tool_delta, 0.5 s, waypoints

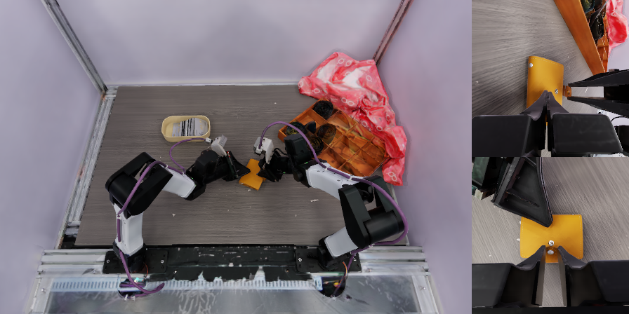R 74 910 453, -74 59 32, 40 1 92, 20. L 22 930 469, 74 38 55, 58 -78 -25, 0. Camera 966, -1 87 49, 100 2 0

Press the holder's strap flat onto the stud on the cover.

R501502509499500500499 L493489500504497500500
